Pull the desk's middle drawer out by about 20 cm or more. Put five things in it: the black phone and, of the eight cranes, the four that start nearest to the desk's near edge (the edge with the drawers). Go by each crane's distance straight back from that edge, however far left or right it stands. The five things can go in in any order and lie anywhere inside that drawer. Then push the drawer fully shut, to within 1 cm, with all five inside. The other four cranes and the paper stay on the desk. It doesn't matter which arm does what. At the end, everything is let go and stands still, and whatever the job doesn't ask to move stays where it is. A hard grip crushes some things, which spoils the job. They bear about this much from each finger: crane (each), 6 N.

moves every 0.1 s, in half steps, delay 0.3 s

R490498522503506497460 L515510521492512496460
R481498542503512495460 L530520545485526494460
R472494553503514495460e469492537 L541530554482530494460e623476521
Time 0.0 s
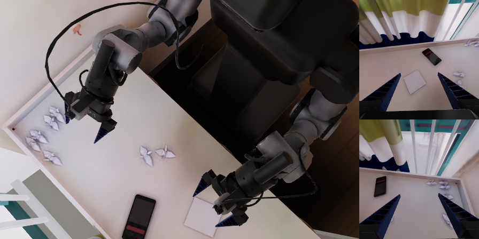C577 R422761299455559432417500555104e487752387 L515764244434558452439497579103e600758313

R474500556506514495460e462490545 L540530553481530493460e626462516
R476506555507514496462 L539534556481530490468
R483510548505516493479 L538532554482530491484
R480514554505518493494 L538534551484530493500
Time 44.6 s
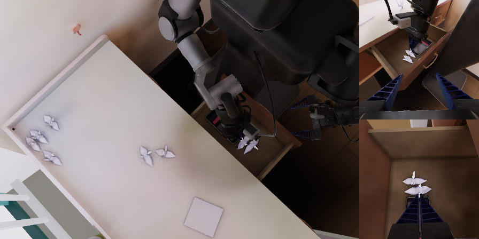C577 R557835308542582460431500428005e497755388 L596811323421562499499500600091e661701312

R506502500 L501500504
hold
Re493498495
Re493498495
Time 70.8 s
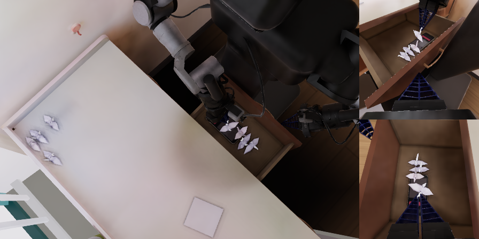C577 R543828322543584465437500422006e477748397 L592826323421561499497499600000e657716315

R510514502
R510514502
R511514504
R510516502
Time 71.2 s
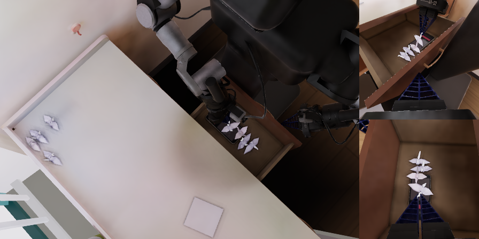C577 R545832322543584467438500422006e480749396 L592826323421561499497499600000e657716315

R508510504
R505504503
R504502502
R504502502
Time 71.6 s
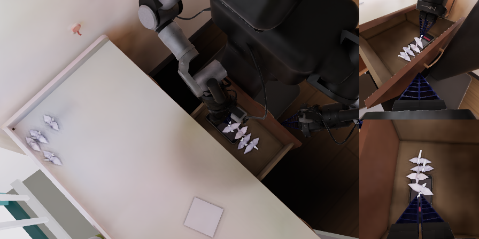C577 R546834323543584467438500422006e481750395 L592826323421561499497499600000e657716315

R504502502
R504500502
hold
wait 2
R503500500500500500518
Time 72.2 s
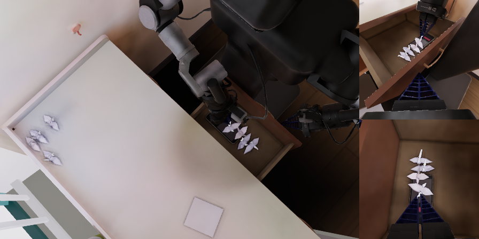C577 R546835323543584467438500422006e482750395 L592826323421561499497499600000e657716315

R501500502500500500518
R494478505501500502510
R487456509
R479428502497504500500
R474414504497506500500
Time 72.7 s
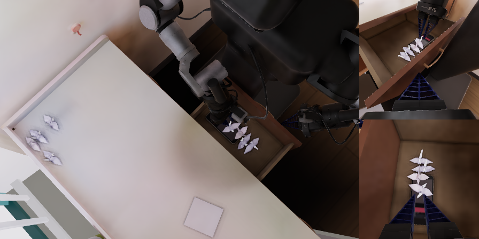C577 R546834323543584467438501421023e481750396 L592826323421561499497499600000e657716315

R470400499498506501500
R468392493498508501500
R466388479498512501500
R463392471498516501500
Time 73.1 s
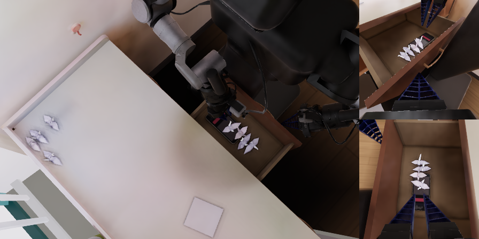C577 R542820326541585467436501423023e476747398 L592826323421561499497499600000e657716315

R476434475497510503500
R491478489
hold
R497498497
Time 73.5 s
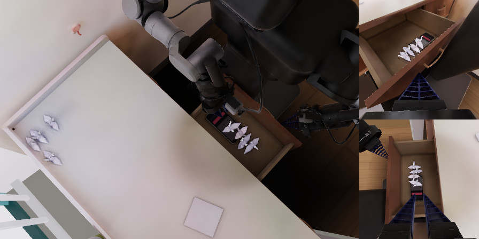C577 R536800323538585464429501429023e470742397 L592826323421561499497499600000e657716315

R497498497
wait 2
L479500478
L458500457
L454498452
L449494446
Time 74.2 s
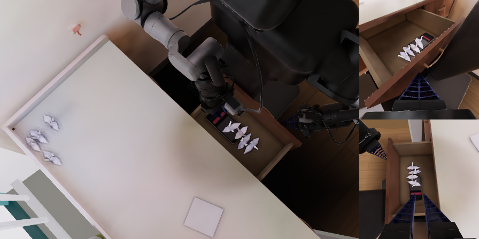C577 R535798322537585463429500430023e469742396 L591826322421561499498499600000e657716315

L447496443
L450496448
L449494446
L446496446
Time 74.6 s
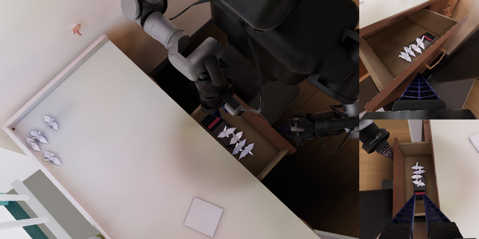C577 R535798322537585463429500430023e469742396 L584827314422562499498498600000e656717310

L450494450
L449494449
L448496447
L450494450
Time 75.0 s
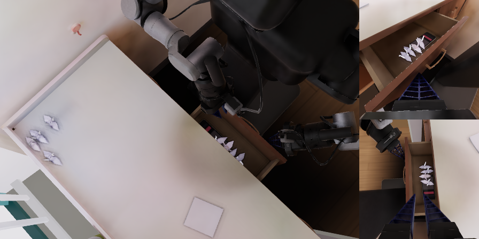C577 R535798322537585463429500430023e469742396 L575827305422562499498498600000e653719304

L451494452
L453496454
L454496455
L472496474
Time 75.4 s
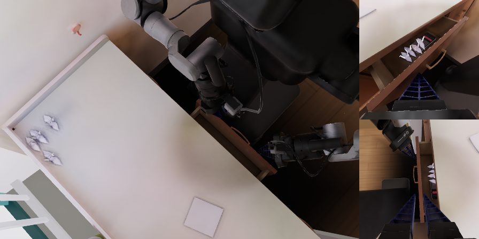C577 R535798322537585463429500430023e469742396 L566827295421562499497499600000e650722299

L479498478
L479500478
L477496473
L481496477
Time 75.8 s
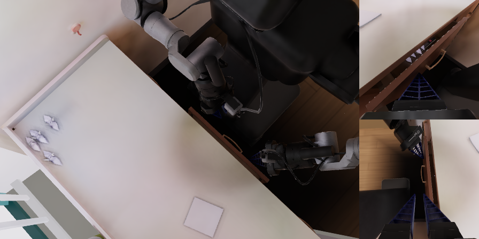C577 R535798322537585463429500430023e469742396 L559826289421561499498499600000e646723294

L484498482
L486498486
L490498488
L490498488
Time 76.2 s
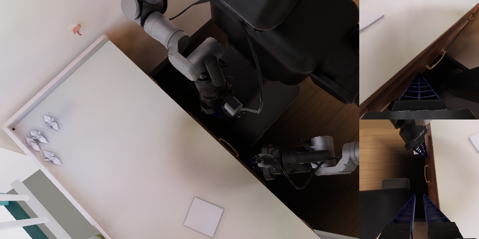C577 R535798322537585463429500430023e469742396 L555826285421561499498499600000e644724291

L487498488
L488498486
L492498491
L496498495
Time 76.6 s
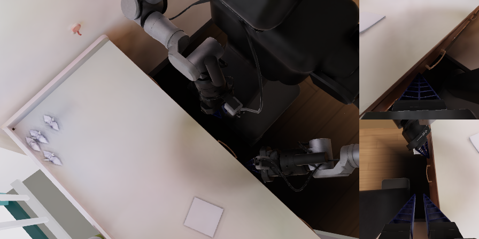C577 R535798322537585463429500430023e469742396 L554826283421561499498499600000e643724290

L497498497
L497498497
L496498495
L497498497
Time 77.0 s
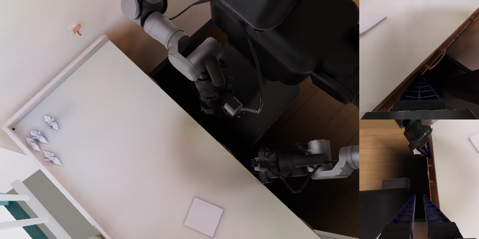C577 R535798322537585463429500430023e469742396 L553826282421561499498499600000e643723289

L497500497
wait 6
L527468498500500500520
L557438499500500500520
L572428505500500500514
L572428510
L545460509
L514490507
L500500506
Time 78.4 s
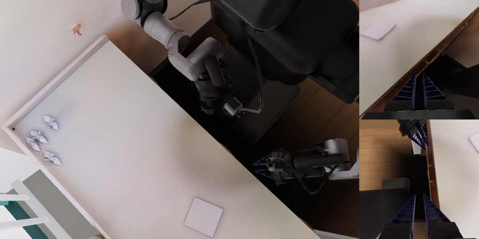C577 R535798322537585463429500430023e469742396 L564814281421561498497500600020e649712288

L502502506
L503502503
hold
hold
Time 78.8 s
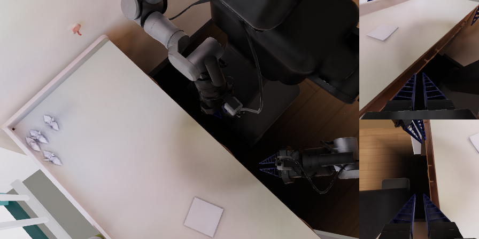C577 R535798322537585463429500430023e469742396 L567811281421561498497499600020e651706288

hold
hold
hold
hold
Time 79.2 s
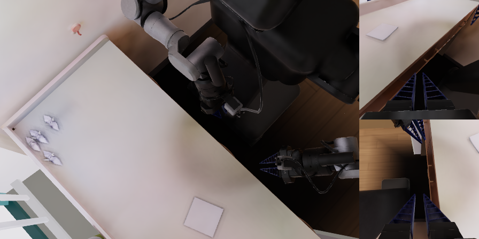C577 R535798322537585463429500430023e469742396 L567811282421561498497499600020e651706288

hold
hold
hold
hold
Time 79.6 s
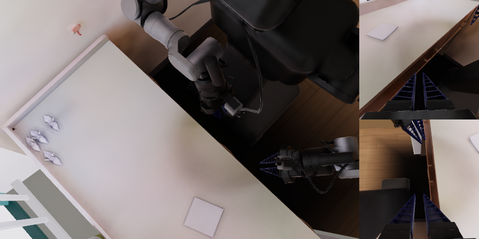C577 R535798322537585463429500430023e469742396 L567811282421561498497499600020e651706288

hold
hold
hold
hold
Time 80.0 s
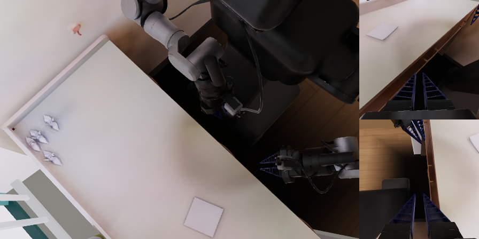C577 R535798322537585463429500430023e469742396 L567811282421561499497499600020e651706288

done
